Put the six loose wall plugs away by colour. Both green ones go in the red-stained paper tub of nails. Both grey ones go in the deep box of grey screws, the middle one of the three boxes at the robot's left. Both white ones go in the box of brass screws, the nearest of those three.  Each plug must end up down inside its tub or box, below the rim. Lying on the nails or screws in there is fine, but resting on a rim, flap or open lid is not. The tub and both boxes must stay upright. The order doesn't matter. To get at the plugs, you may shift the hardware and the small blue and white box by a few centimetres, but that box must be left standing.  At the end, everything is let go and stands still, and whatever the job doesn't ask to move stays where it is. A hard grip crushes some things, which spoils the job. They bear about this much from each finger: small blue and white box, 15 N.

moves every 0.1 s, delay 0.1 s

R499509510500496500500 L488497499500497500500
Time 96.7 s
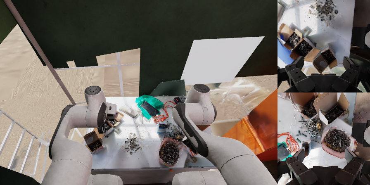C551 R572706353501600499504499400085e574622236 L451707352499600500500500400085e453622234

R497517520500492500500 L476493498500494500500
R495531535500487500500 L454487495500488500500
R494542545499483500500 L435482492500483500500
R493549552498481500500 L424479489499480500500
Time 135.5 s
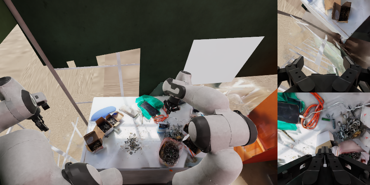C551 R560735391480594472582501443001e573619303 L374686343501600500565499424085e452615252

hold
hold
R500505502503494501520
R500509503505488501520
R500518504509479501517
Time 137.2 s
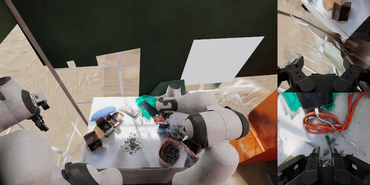C551 R561759394500599490588505548022e571622309 L374686343501600500565499424085e452615252

R499524509503476496500
R499521508502484497500
R498519507502489498500
R498515507501493498500
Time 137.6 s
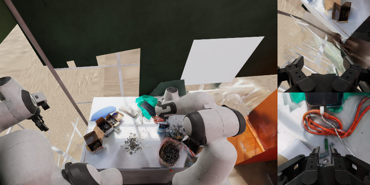C551 R561764394504600492576502565022e571624312 L374686343501600500565499424085e452615252

R498512506501496498500
R498509506501497499500
R498507507501497499500
R498507507
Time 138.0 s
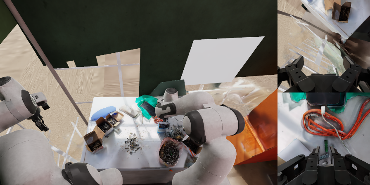C551 R561765395504600493575502567021e571625313 L374686343501600500565499424085e452615252

R498507506
R498507506
R498505505
R499503505
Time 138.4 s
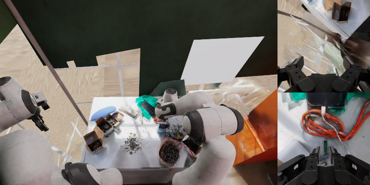C551 R561767395505600494573501569021e571625314 L374686343501600500565499424085e452615252

R499501504
R500499503
hold
hold
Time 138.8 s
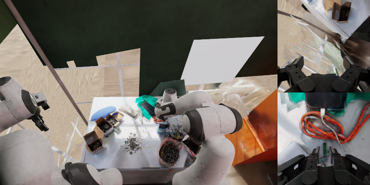C551 R560768396505600494572500569021e571626315 L374686343501600500565499424085e452615252

hold
R500499498
R500499498
R500499498
R500499498
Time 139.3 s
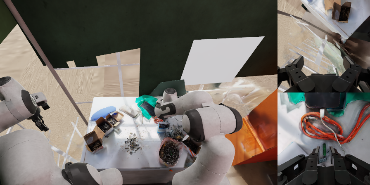C551 R560767397505600494573500569021e571626315 L374686343501600500565499424085e452615252

R500499498
R500499498
R500499498
R501499498
R501499498
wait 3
R500503499
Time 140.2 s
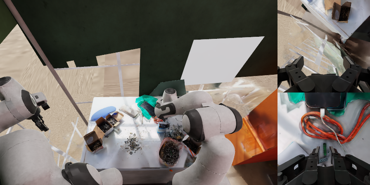C551 R560768396505600494573501568021e571626315 L374686343501600500565499424085e452615252

R500507500
R500511499
R500515499
R500518499
R500517501
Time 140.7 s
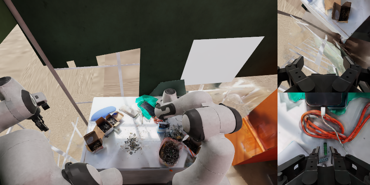C551 R560769395506600493573501569021e571626316 L374686343501600500565499424085e452615252

R500518502
R500517503
R501515504
R501515504
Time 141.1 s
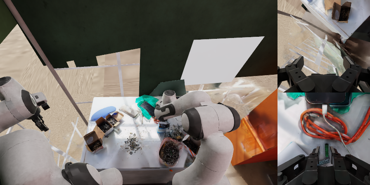C551 R560772394506599492573501569021e571628318 L374686343501600500565499424085e452615252

R502515504
R502514504
R502513503
R501511504
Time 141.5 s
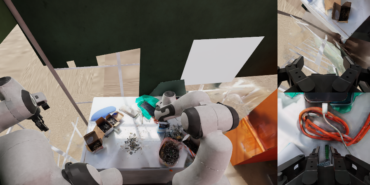C551 R560775394506599492573501569021e571629319 L374686343501600500565499424085e452615252

R501510504
R501508504
R501507504
R501507504
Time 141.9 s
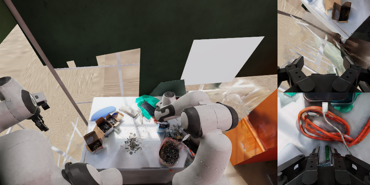C551 R560775394506599492573501569021e571629320 L374686343501600500565499424085e452615252

R501507504
R501506503
R500505502
R500502501
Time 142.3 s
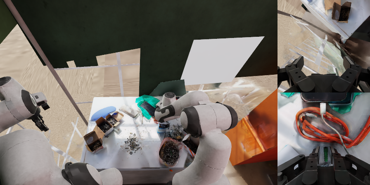C551 R561777395505600493573501568021e571630321 L374686343501600500565499424085e452615252

hold
hold
hold
R499500500500500499479
R499500500500500499479
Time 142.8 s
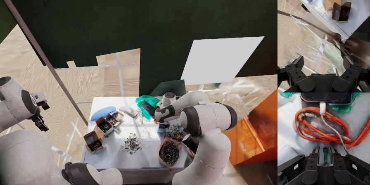C551 R561777395505600494573500568020e571630321 L374686343501600500565499424085e452615252

R498500500499500500482
R498500499499500500491
R499500499499500500491
R499500499499500500491
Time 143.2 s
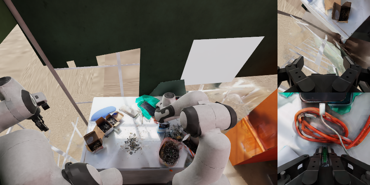C551 R561777395506600494573500569009e571630321 L374686343501600500565499424085e452615252

hold
R499491500
R499483500
R499463500
R500444501
R500422501
R501408499
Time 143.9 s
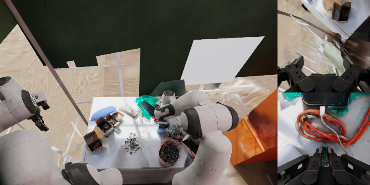C551 R560769396507599493573499568009e571626315 L374686343501600500565499424085e452615252

R501400495
R501398491
R499420467495498502491
R497443444491498502491
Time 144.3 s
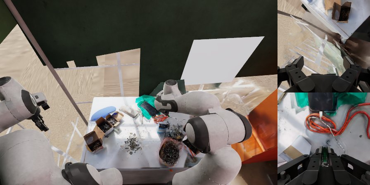C551 R560742396508599493574499567009e570619301 L374686343501600500565499424085e452615252

R495477424487497502491
R494503412485497502491
R493519406484497502491
R492525404484497503491
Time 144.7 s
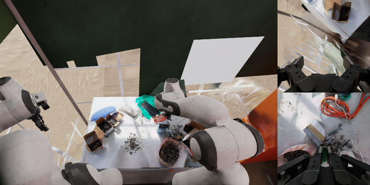C551 R559739376509597478574508567009e570615289 L374686343501600500565499424085e452615252

R492524407485497503491
R492521411485497503491
R494519421488497503491
R495520431490497503491
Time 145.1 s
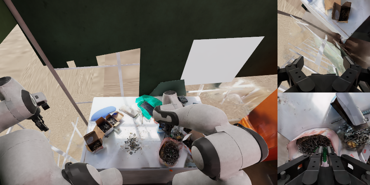C551 R558748353510593464573518566009e569614284 L374686343501600500565499424085e452615252

R497519447494498504491
R498520459497498504491
R498516474500499504491
R498512483501499504491
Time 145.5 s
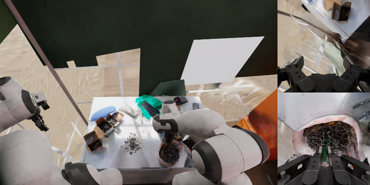C551 R558755338511589456572523565009e569614282 L374686343501600500565499424085e452615252

R496506491502499504491
R496502496502499504491
R495499499502499504491
R495498499502499504491
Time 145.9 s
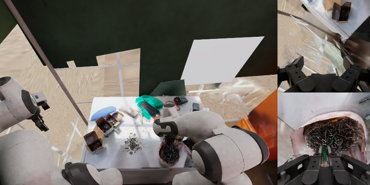C551 R559758335511589456572523565009e569614282 L374686343501600500565499424085e452615252

R495498499502499504491
R495498499501499504491
R497498499501499503491
R499498499
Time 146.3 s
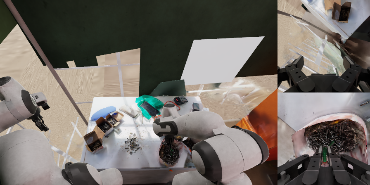C551 R557758335509589456571525565009e568614282 L374686343501600500565499424085e452615252

R501498499
R501498499
R502499499
hold
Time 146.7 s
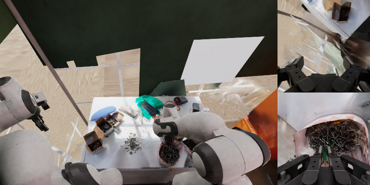C551 R557757334508590457571525566009e569614281 L374686343501600500565499424085e452615252

hold
hold
hold
hold
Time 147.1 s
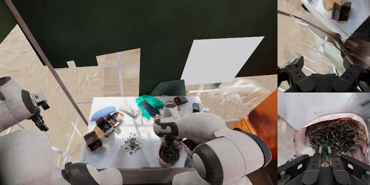C551 R558757334508590457571525566009e569614280 L374686343501600500565499424085e452615252

hold
R500507498
R500513496
R501519493
R501524491
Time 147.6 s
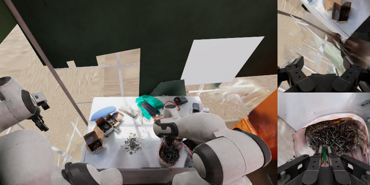C551 R558758334508590458571525566009e568614281 L374686343501600500565499424085e452615252

R501525491
R501523491
R501519494
R501515496
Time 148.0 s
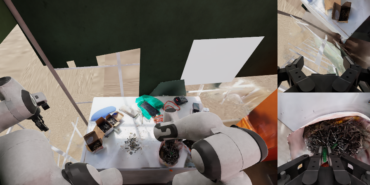C551 R558764331508590458571525566009e568614284 L374686343501600500565499424085e452615252

R501510499499500499515
R501506500499500499515
R501504501499500499514
R501503501500500499505
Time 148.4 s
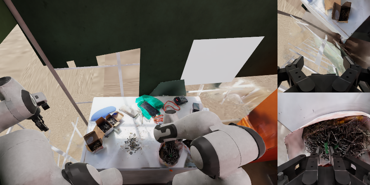C551 R558766330508590457571525566021e568615286 L374686343501600500565499424085e452615252

R500491508
R499478513
R497454524499500499508
R495431533499500499508
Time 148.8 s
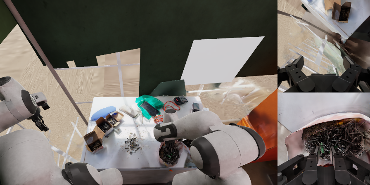C551 R558763332508590457571525566026e568614284 L374686343501600500565499424085e452615252

R497420546502504498505
R500417555506508497500
R508436566512518494500
R516456573516526492500
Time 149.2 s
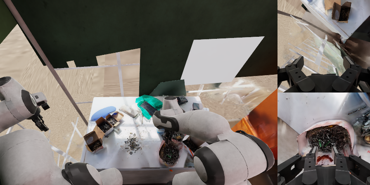C551 R556745346507592461573522565031e569614277 L374686343501600500565499424085e452615252

R522476578518533492500
R525488582519536492500
R525497585519538494500
R523503586519538496500
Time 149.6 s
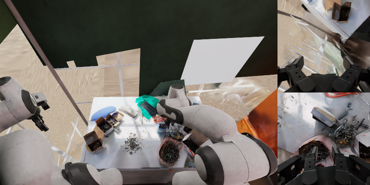C551 R562735372502599483593504537031e570614279 L374686343501600500565499424085e452615252

R519520576515533498500
R516536566512529499500
R511551544507520499500
R506560528503512499500
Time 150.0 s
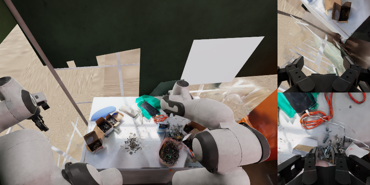C551 R566741391499600500600501508031e572616291 L374686343501600500565499424085e452615252

R503562516500506499500
R502561510499504499500
R502554507499503498500
R502548506
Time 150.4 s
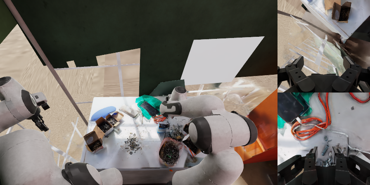C551 R567757393498600500600502504031e573620303 L374686343501600500565499424085e452615252

R502535506
R501525507
R501514507
R501506508
